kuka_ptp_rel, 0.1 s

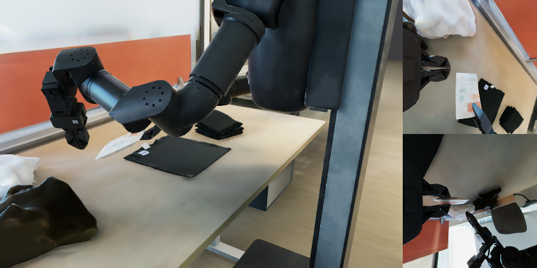R joints -35 -22 72 -101 44 13 26, 428 187 150, 44 77 -46, 39 29 87, 16. L joints -18 41 -5 -98 -20 47 -82, 495 350 150, 29 -41 -86, -82 -57 0, 0. Camera -327 952 544, 51 -79 -35, -84 -55 0

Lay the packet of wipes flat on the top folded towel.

R: PTP_REL {A1 0.00, A2 0.02, A3 0.01, A4 -0.05, A5 0.02, A6 0.03, A7 0.02}
R: GRIP(0.5)
